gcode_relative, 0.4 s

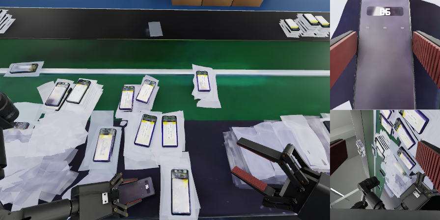R 645 -300 326, 0 88 -47, -33 -45 -83, 80. L 410 -154 44, 54 -30 -79, -49 -87 0, 64. Camera 473 -224 667, 36 33 -87, 70 -72 2

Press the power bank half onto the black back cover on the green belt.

T1 G91 G1 X0.0 Y0.0 Z0.0 A0.0 B0.0 C0.0 S81.0
T2 G91 G1 X1.0 Y1.0 Z-3.4 A0.0 B0.0 C0.0 S23.4
